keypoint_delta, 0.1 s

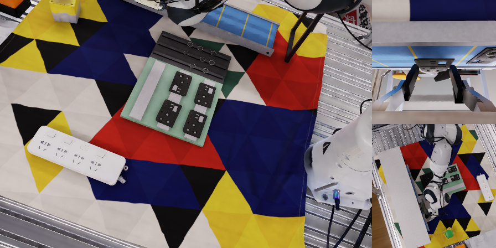R 51 684 836, 23 67 70, -95 0 31, 49. Camera 743, 16 87 46, 98 -18 0

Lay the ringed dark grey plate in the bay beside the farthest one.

R491508507495500502503500498
